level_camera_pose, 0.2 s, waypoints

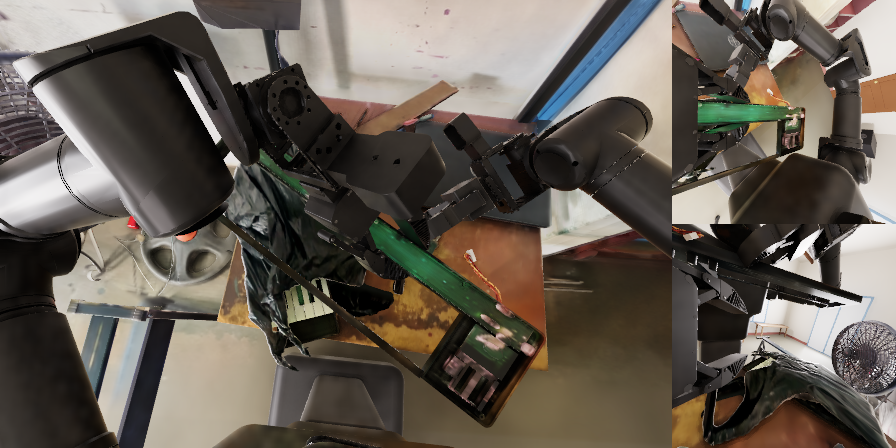R 116 499 136, -84 22 -49, 5 94 34, 70. L 88 373 81, 60 71 -37, -60 10 -79, 37. Camera 717, 0 95 31, 100 0 0
R529625284416522451505594534070 L522593270560571463440510421037

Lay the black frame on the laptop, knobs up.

R528620278413504452495599516070 L522593270560571464440510421000
